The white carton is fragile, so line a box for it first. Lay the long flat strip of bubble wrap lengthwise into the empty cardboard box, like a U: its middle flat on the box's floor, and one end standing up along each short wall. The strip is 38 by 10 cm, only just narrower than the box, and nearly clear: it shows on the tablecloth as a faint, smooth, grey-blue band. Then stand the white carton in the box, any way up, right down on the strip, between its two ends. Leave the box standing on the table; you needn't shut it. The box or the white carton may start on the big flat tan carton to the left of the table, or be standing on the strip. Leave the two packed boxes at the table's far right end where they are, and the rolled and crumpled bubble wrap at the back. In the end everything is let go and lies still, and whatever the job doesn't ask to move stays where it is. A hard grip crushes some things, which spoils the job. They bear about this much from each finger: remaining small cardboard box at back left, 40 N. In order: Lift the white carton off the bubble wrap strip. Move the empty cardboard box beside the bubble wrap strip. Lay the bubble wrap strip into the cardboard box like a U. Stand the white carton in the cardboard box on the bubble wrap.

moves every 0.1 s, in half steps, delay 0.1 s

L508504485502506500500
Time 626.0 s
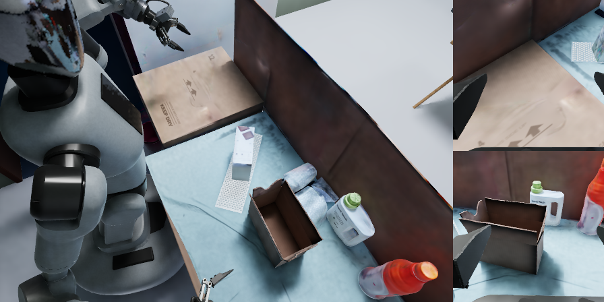C560 R515673259577526559561500420099e390696260 L465677471580558485482500402099e328652440

L517510472504514502500
L535522435508530505500e517446552
L548532410512542505500e530434574
L553542393513550509500
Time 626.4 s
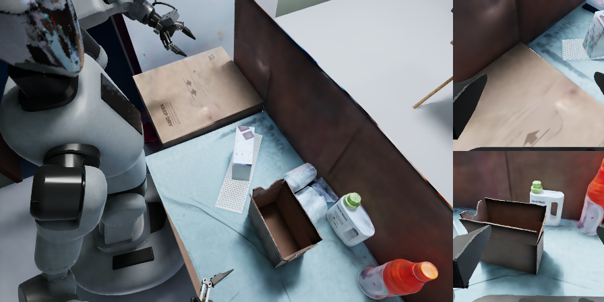C560 R515673259577526559561500420099e390696260 L472680460575560474464505407099e333646450

L555540393513550509500
L558538391511550507500
L557538393511550507500
L557540397513550509500
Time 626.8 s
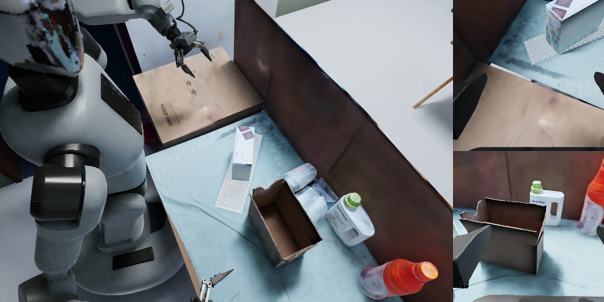C560 R515673259577526559561500420099e390696260 L484687438559567455433510427099e351637469

L559540400513548509500
L559540400513548509500
L559540402513548511500
L560538406513546511500
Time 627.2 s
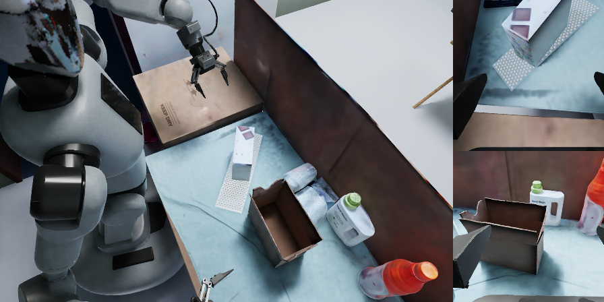C560 R515673259577526559561500420099e390696260 L496695416536575445411511457099e384628483

L562538406511546511500
L564540406511546511500
L566540410513544511500
L561536420513538511500
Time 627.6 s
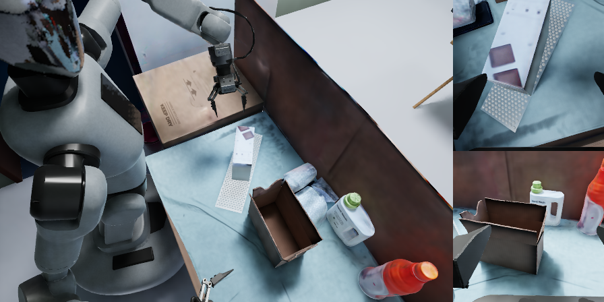C560 R515673259577526559561500420099e390696260 L507702395510582443401505490099e423621483

L556530429511534509500
L543520456508524505500
L531512475504514502500
L517506494
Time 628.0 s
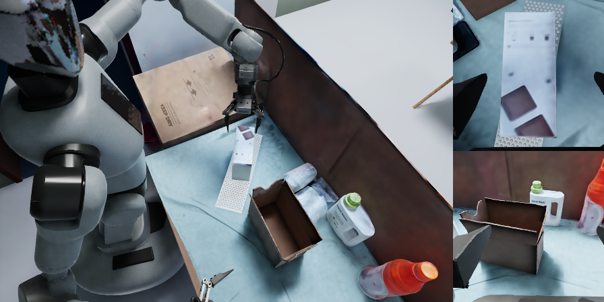C560 R515673259577526559561500420099e390696260 L515707384495585448400500510099e446619474

L506502499
hold
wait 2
L500512496
L501524490
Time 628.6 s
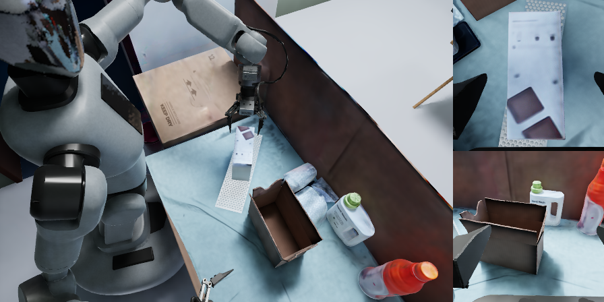C560 R515673259577526559561500420099e390696260 L516708384495585448401500510099e449620472

L502552484
L500572482
L495574491502500502478
L498562498500500502478
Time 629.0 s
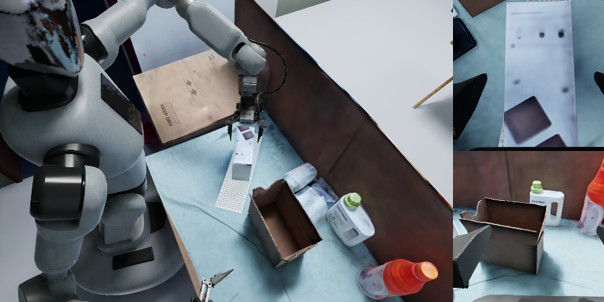C560 R515673259577526559561500420099e390696260 L516720381495585448401500510093e452624471

L502534500500500500463
L500516502502500500475
L500502500500500500484
L500502500500500500488
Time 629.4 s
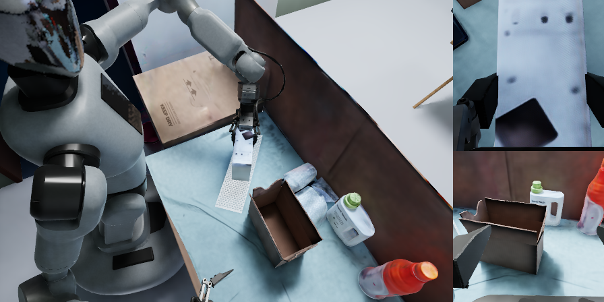C560 R515673259577526559561500420099e390696260 L516724381494585448401500510069e453626470

L500502500500500500488
L500502500500500500488
L500486500
L500470500
L470458497500504500490
L443454492500506498490
L401472488500512500490
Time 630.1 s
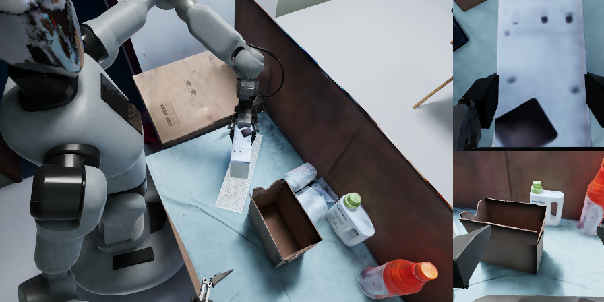C560 R515673259577526559561500420099e390696260 L511718382494586449401500511068e448624473

L379488485498514500490
L364502490498514502490
L366504494498516500490
L382516494498514500490
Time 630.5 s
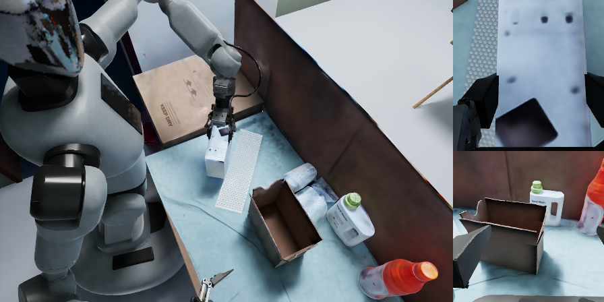C560 R515673259577526559561500420099e390696260 L487718381489586449402500520068e437623479

L398526493498512500490
L440530494500506502490
L477528494
L500518498
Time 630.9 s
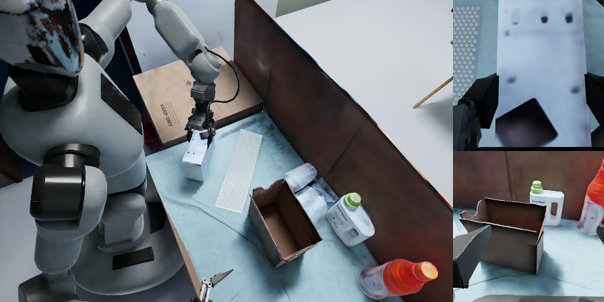C560 R515673259577526559561500420099e390696260 L474724381487585450403500525068e430625482

L500510500
L500504498
hold
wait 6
R507496509496494502495 L498502500500500500520
